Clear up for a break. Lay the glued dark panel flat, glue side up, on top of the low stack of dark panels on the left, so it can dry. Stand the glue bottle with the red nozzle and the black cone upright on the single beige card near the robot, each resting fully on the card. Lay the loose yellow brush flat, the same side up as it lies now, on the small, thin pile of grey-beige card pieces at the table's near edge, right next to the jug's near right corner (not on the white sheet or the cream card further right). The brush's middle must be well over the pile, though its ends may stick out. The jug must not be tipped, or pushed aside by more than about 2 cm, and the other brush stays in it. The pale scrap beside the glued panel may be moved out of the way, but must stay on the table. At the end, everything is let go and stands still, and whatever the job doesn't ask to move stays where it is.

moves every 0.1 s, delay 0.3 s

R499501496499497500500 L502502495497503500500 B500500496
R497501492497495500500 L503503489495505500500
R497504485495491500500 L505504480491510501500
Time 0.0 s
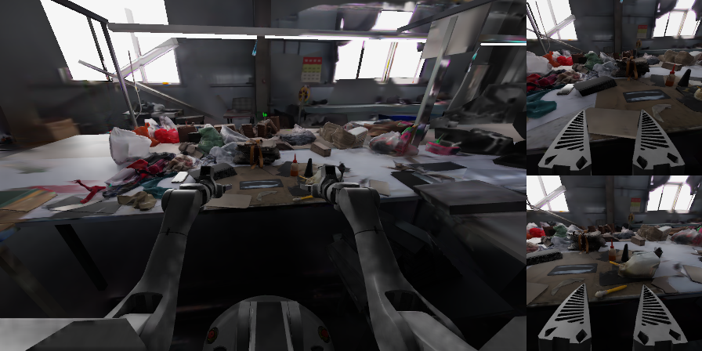C526 R559612440500542591600501499119e548594284 L442611441498541591600502501119e432594283 E500527

R496505480494487499500 L507507472487513502500
R498505473492483498495 L505508467485515504500
R496508468489480497495 L506508464484517504500
R497506467489479495494 L503507464484517506500
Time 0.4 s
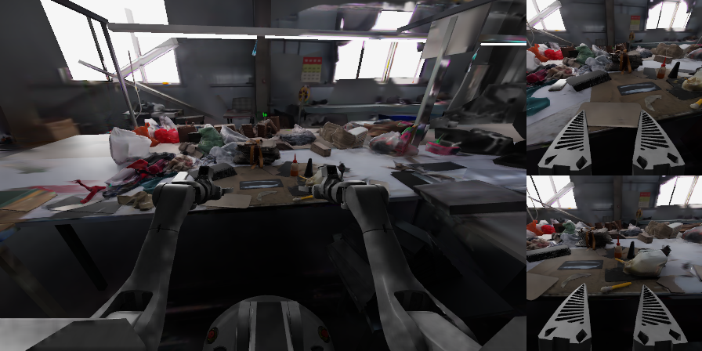C526 R557613436490546588600502510119e554594284 L445614435508550586599502490119e426591284 E500527

R498503468490479495500 L501507464484517507500
R499504468491479494495 L491509464484516510500e434414517
R500505468491480493500 L489510458482517512500e448408521
R501503470492480492495 L483507458482517514500e465409523
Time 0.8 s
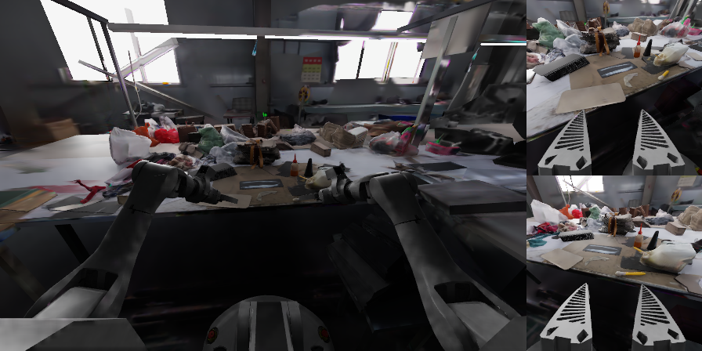C526 R552616423467559574592503538112e574592286 L453618420527567569593500464119e409578290 E500527

R500501471493479492500 L478497470487515513500e484423523
R501499472494479492500 L491491476490515511500
R500499472494479491500 L500493475490516511500
R499498473495479491494 L504495473490516512500
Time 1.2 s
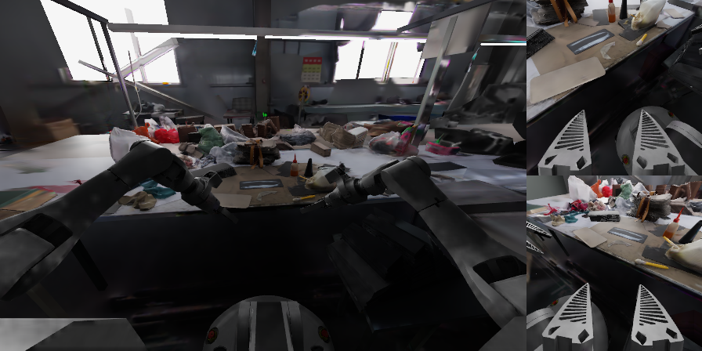C526 R548621408453571552576503565106e592582289 L456627400530586541580500440119e393549298 E500527

R500497475497479490494 L505494475491516512500
R499497475498479490494e518468510 L508494475492517513500
R496498474497479490500e516468511 L511496473492518513500
R498493476499479490495 L511496477495515512500
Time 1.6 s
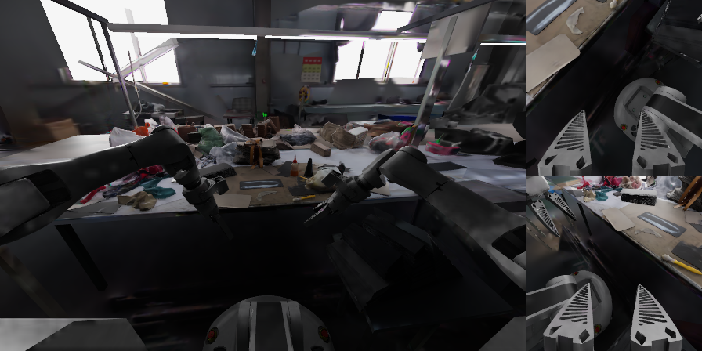C526 R545624393449581528552503585100e602571292 L457631385522596517563499423119e397530307 E500527

R496493477500479490500 L511497481496513511500
R493498473500478490500 L508496489498509507500
R492500472501478489500e507474509 L506496495499506504500
R493498474503478489494 L501499497500503502500
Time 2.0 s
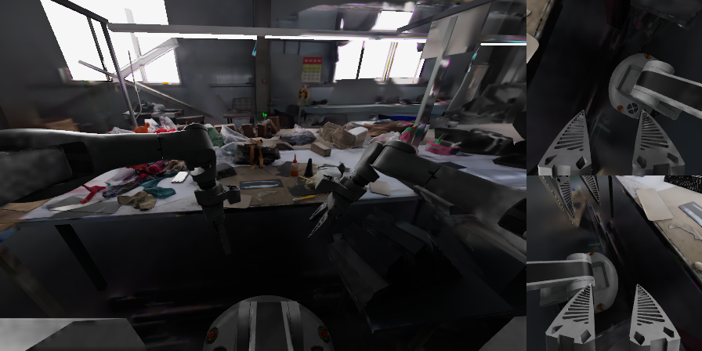C526 R543626380456589508524503597094e607561296 L459633372506600501545498411119e407518316 E500527

R493493477504478490494
R492497475504477490494 L500499501e506487501
R492496476505477490500 L499499502e507484501
R491497474505477490495 L501494509
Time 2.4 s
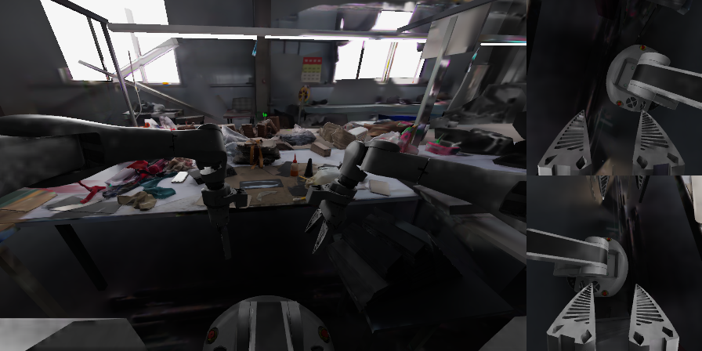C526 R540629365470595495493503600088e609554299 L461633369501600499538499407119e412514318 E500527

R490497474506477491500 L500499502
R490498476507478491500 L500501498
R490500475506479492500e497481509 L500501498e508486501
R492498482505485494500 Le510483501
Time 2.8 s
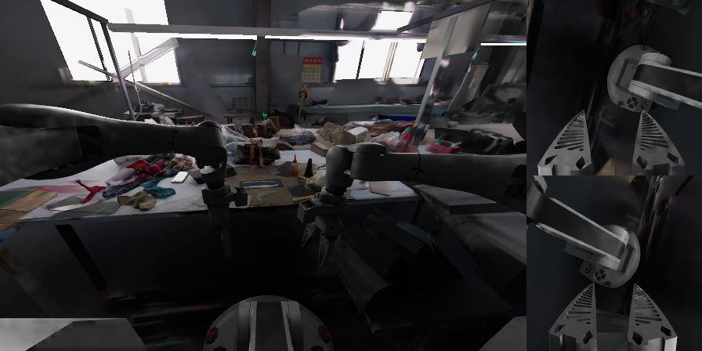C526 R537631352486599492462502593082e610545302 L461632370501600500538500407119e414510319 E500527

R494495493505490497500 L501495507
R496499494503493498496
R498500493502494498500e498482506 L499502499
R499499496501497498500e499483506 L499501499e508489501
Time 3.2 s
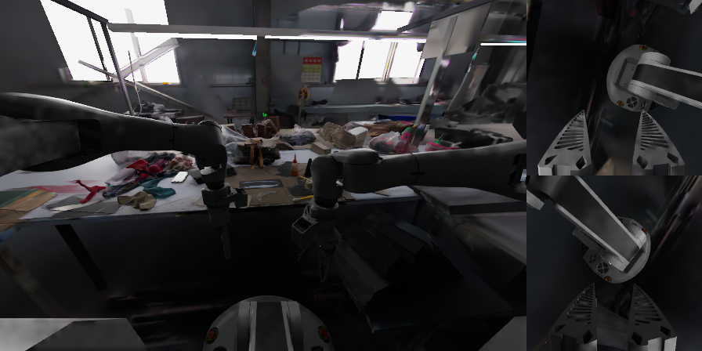C526 R534632343497600497441501580081e609540304 L461632369500600500538499407119e415507319 E500527

R497493507 Le508489501
R498497504 L501497504
R500499502
R500499502 L499502498
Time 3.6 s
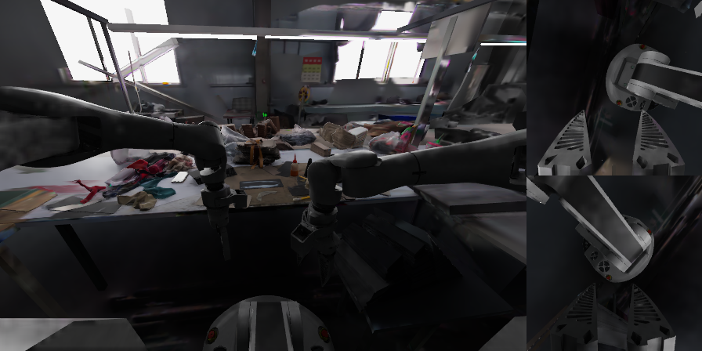C526 R534632340500600499436501577077e609536306 L461633369500600499538499407119e416506319 E500527

R500499502 L499502498
R500499502
hold
hold
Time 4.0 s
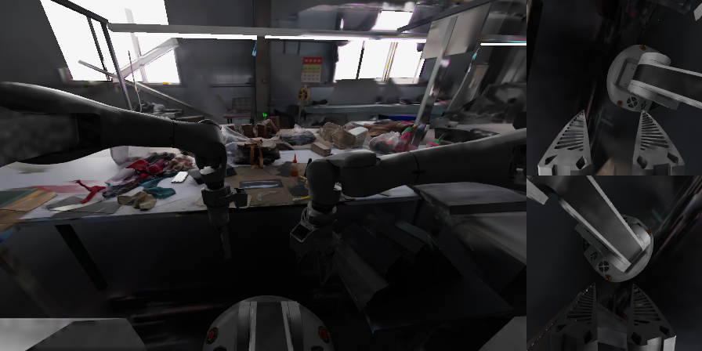C526 R534632340500600499436501577077e608536306 L461632369500600500538499407119e417504319 E500527

hold
hold
B505500499
B510500497
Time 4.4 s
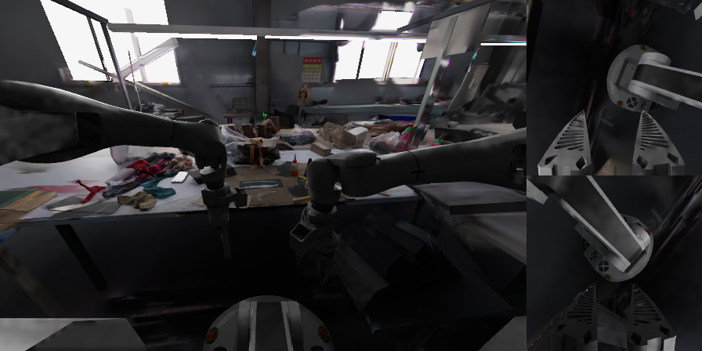C526 R534632341500600499436501577077e608536306 L461632369500600500538499407119e417504319 E500527

B515500496
B519500495
B521501495
B522501495
B522501495
B522501495
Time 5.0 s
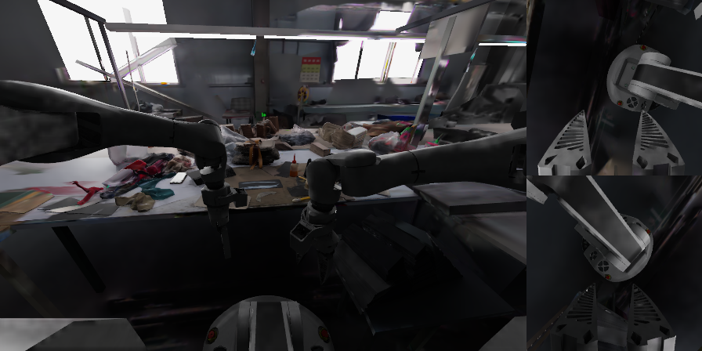C526 R534628343500600499436501577077e608532308 L461629371500600500538499407119e417500321 E500527

B522501495
B523501495
B523501495
B523501495
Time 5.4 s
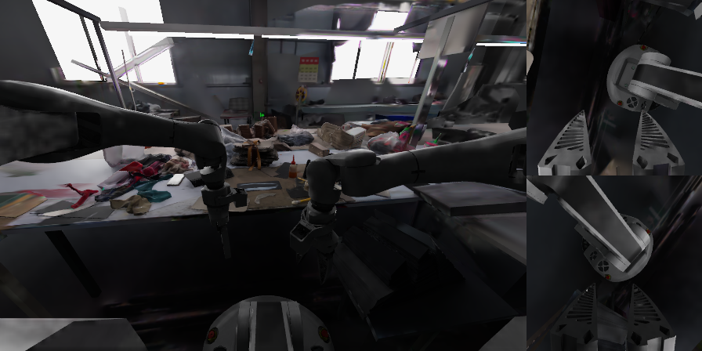C527 R537629341500600499436501577077e612533307 L464629370500600500538499407119e420501320 E500527

B523501495
B522501495
B522501495
B522501495
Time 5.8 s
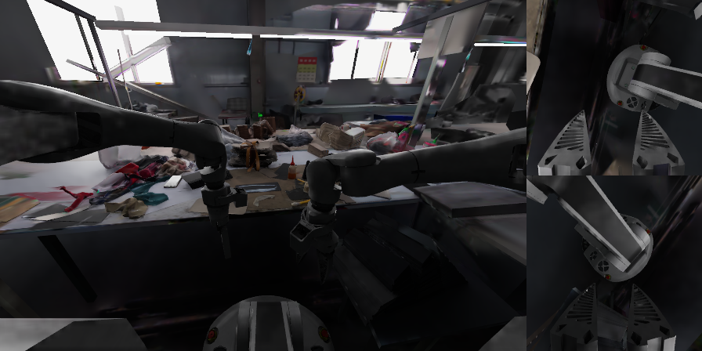C526 R537627346500600499435501576077e612531312 L464628374500600500538499408119e420499323 E500527

B522501494
B522501495
B522501495
B522501495
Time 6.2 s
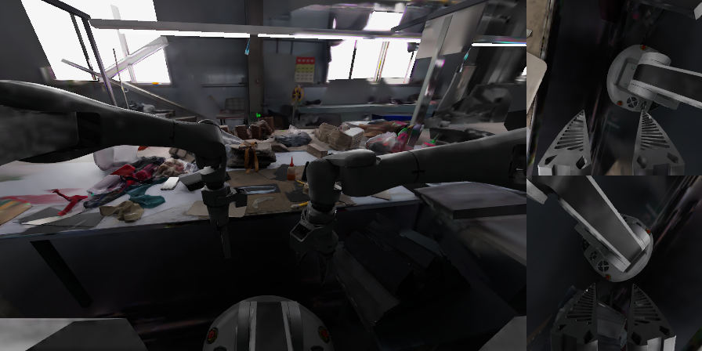C526 R537630345500600499435501576077e612534311 L464631372500600500539499408119e421502321 E500527

B522501495
B523501495
B523501495
B523501494
